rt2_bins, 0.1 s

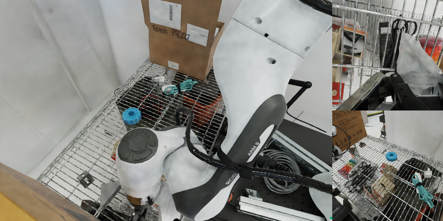R 474 309 68, -3 13 -99, -24 96 13, 36. Camera 366 364 693, 31 -52 -79, -86 -51 0

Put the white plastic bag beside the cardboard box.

0 128 127 126 128 128 128 255
